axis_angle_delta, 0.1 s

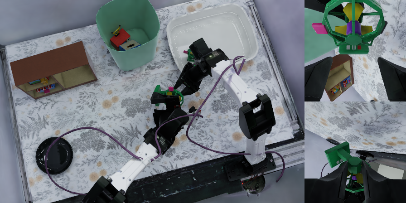R 355 -96 134, -4 57 -82, -74 -57 -36, 28. L 317 -13 159, 71 -28 -65, -68 1 -74, 92. Camera 57 88 1387, 22 -6 -97, -27 -96 0

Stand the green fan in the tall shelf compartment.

right position: 0.0 0.0 0.0; rotation: 0.21 -0.98 0.04 0.1; gripper: 0.0
left position: 0.9 -0.3 -0.8; rotation: -0.01 -0.54 -0.84 0.4; gripper: 9.2
